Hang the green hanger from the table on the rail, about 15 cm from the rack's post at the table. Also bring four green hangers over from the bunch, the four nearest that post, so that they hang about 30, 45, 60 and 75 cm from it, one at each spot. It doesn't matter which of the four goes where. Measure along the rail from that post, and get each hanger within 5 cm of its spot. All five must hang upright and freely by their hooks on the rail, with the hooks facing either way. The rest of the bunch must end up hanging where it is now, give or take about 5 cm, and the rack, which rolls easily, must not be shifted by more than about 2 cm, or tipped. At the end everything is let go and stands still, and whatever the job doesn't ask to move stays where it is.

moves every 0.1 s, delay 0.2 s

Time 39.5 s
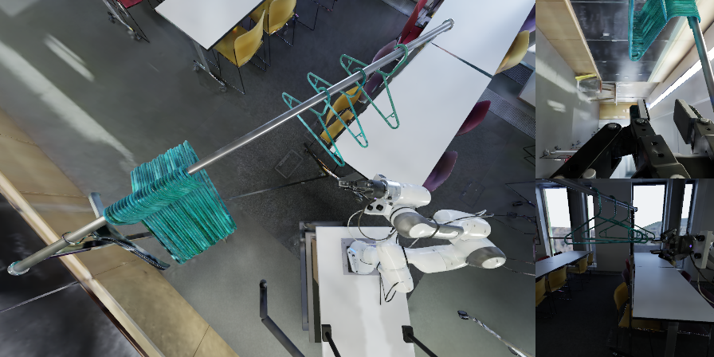C580 R571670278401500513500400500030e728699217

R408497483
R407495487
R407494488
R406493488
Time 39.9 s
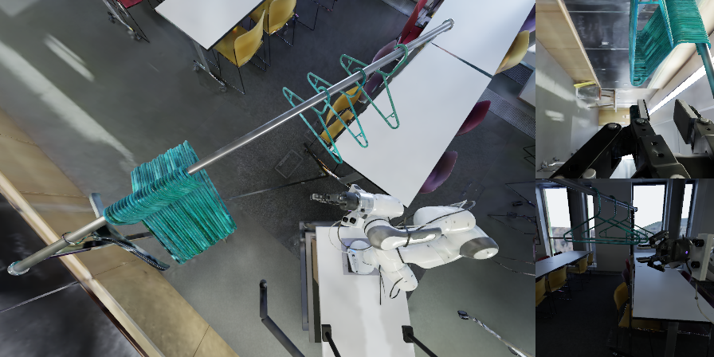C580 R541671264401499511501400501030e706687230

R406492488
R406492488500503500500
R407491488500503500500
R408491488500504500500
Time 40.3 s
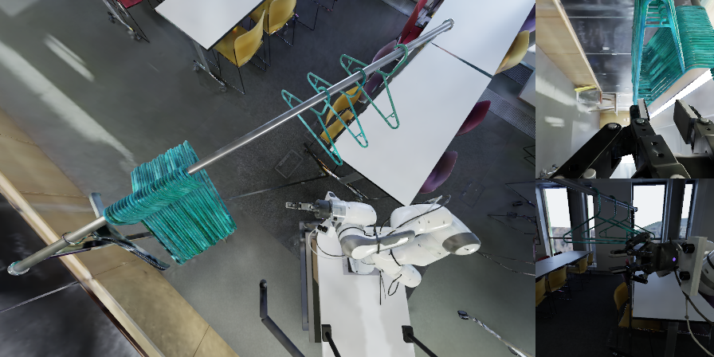C580 R514672256401500510500400501030e679679235

R418490491500504500500
R428489494500504500500
R447489499499503500500
R461491503499503500500
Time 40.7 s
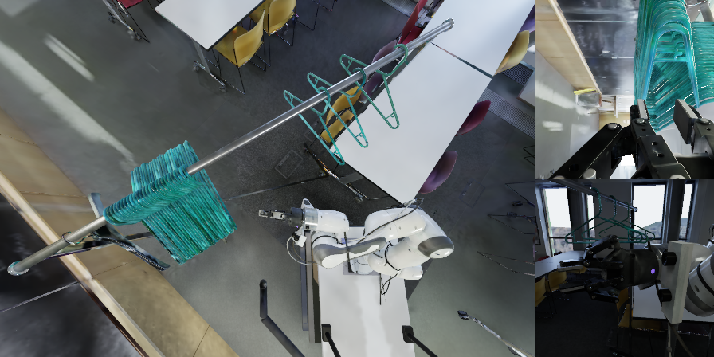C580 R488672248401500510500400500030e654676232

R477496508498503499500
R487501510498502498500
R493504510498501498500
R495506508498501498500
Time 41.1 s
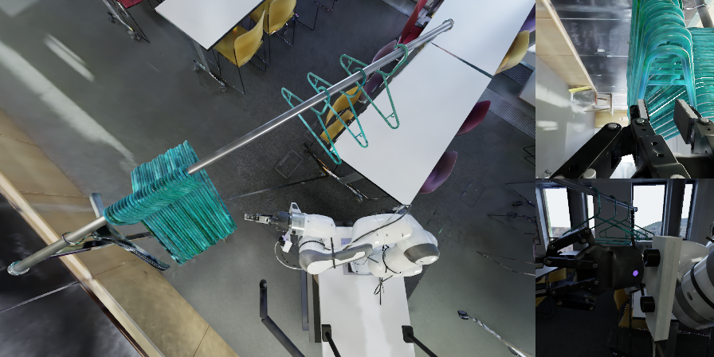C580 R477669246401498512502400499030e642676228

R495509506498500497500
R495510505498500497500
R495508503499500497500
R496505501
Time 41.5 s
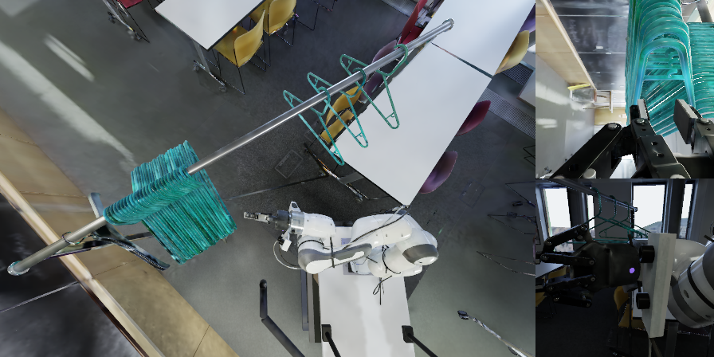C580 R476668248401498513503400500030e641676227

R498502499
hold
hold
hold
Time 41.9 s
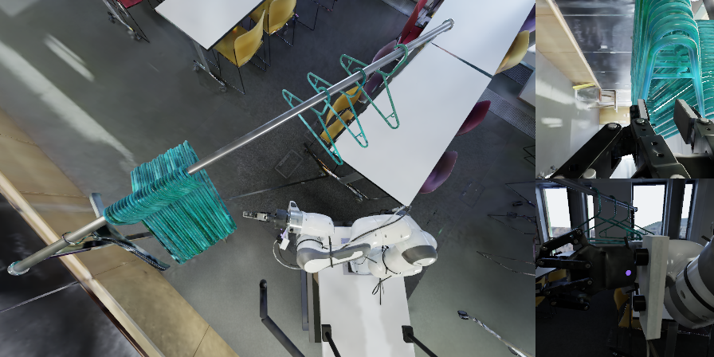C580 R475670248401500514501400501030e640676226

R500502501
R500502501
hold
hold
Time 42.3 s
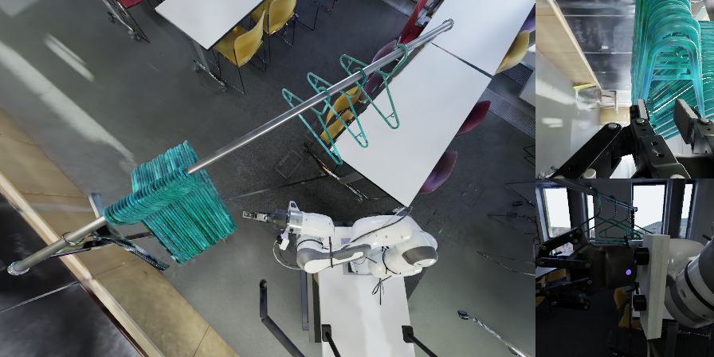C580 R475670248401500513500400501030e640676226

hold
hold
hold
hold
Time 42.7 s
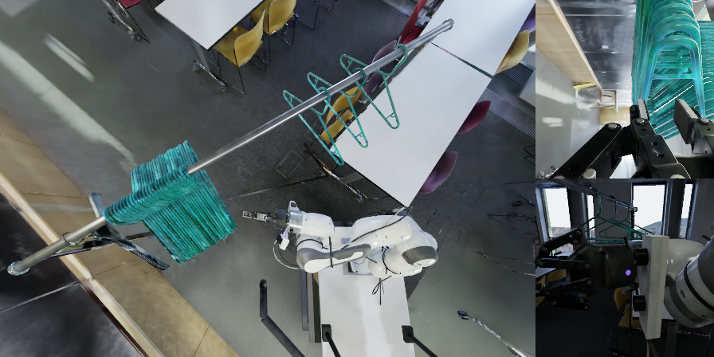C580 R475670248401500513500400501030e640676226

hold
hold
hold
hold
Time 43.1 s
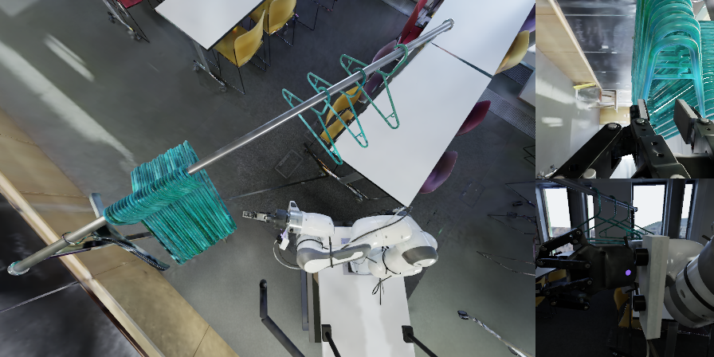C580 R475670248401500513500400501030e640676226

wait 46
R494500496
R488500493
R479501488
R471501486
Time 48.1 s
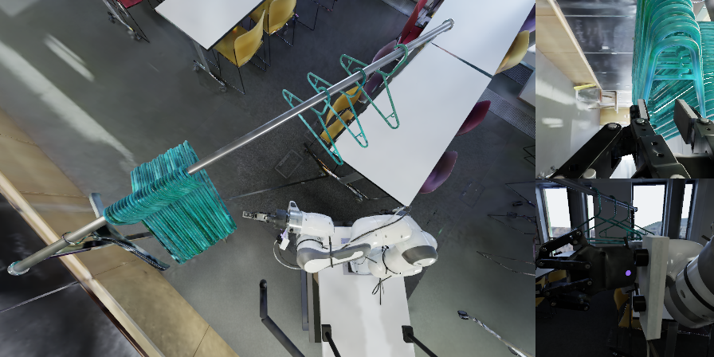C580 R475670248401500513500400501030e639676226

R470498488
R472495491
R481492498
R489491503
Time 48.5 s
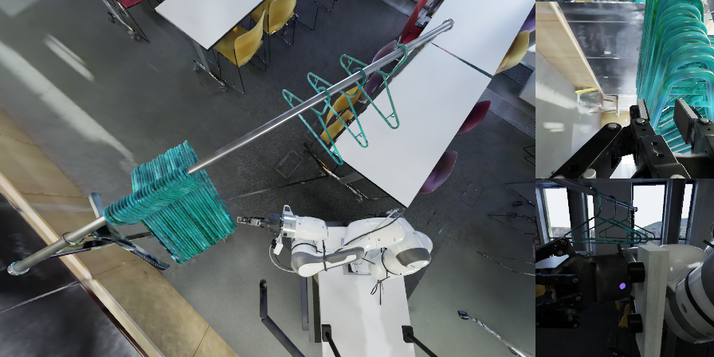C580 R469673243401501511499400500030e635677224

R495492506
R497493507
R497495505
R497496504
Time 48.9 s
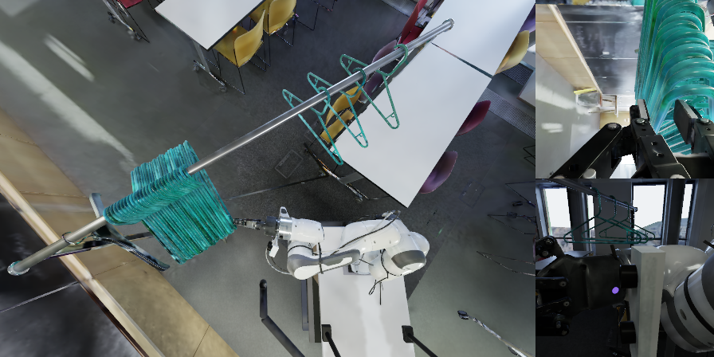C580 R465672241401500512500400500030e631678222

R497496501499501500470
R498497500500501500470
R499497499500500500473
R500499499500500500483
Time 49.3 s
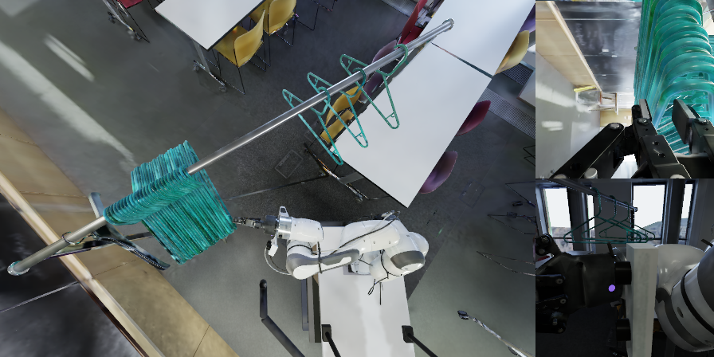C580 R465671242401500513500400501021e630678222

R501500500500500500493
R501500500500500500494
R504494501500500500494
R507487503
R518476506
R528468507
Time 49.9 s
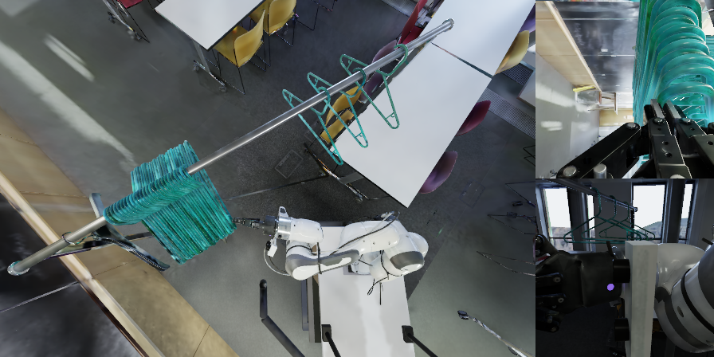C580 R464671242401500513501400501006e629678222

R542470512
R553477516499498497493
R563492524499498496494
R568503530500498496493
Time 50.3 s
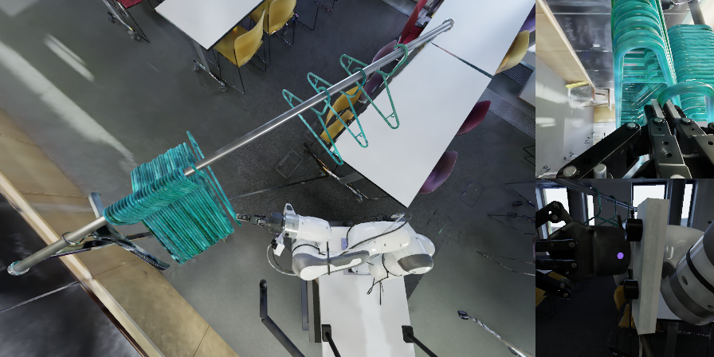C580 R470661246401497515503400500006e634675221

R571509533500498497493
R572508533500497498493
R573502531500496500494
R575495530500495502493
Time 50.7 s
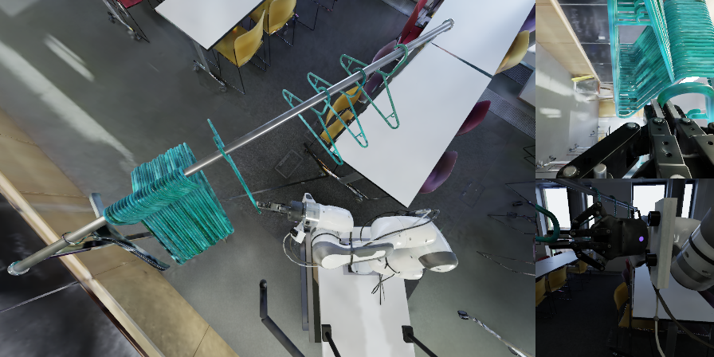C580 R491659259401501517499400501006e655671224

R576490530500495503494
R577487529501495504493
R578485529502495504494
R579483529502495504494
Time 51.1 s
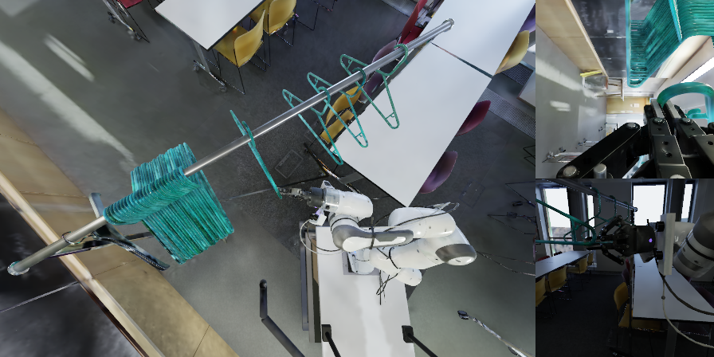C580 R508663271402504517497400502006e672672228

R572488527502495505493
R564494525503496505493
R543503516503496505493
R525510507503496505493
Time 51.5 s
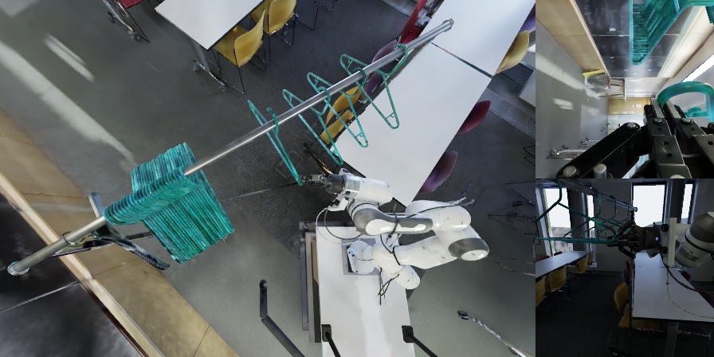C580 R530664285401504516496400503006e691679231

R513511500503497504493
R507510496502497504493
R506501496502498504493
R506494497502499504493
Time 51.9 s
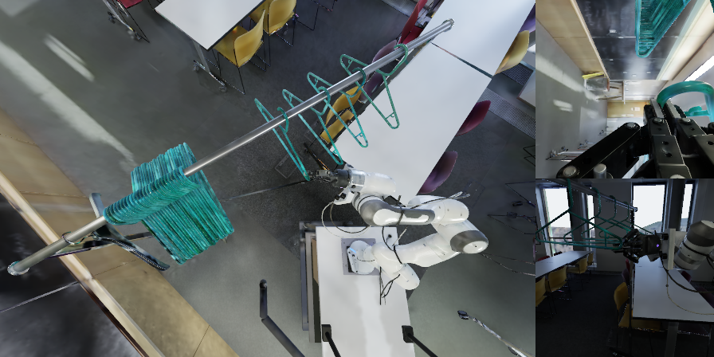C580 R536671289401504514497400503006e698686235

R507492497502500504493
R507492497502500503493
R508492497502500503493
R508492497502500503493
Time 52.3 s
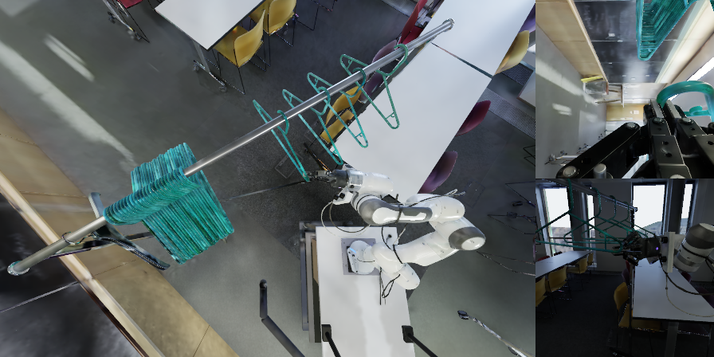C580 R536672289401503513498400503006e698688237

R507492498502500503493
R507492499
R505492499
R504493499
